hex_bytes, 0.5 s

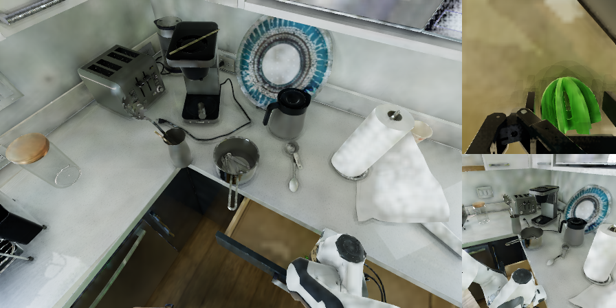R 292 909 107, 0 100 1, -97 0 -26, 73. Camera 763, 0 83 56, 100 0 0

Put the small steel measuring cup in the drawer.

8268224C98048017F92B9
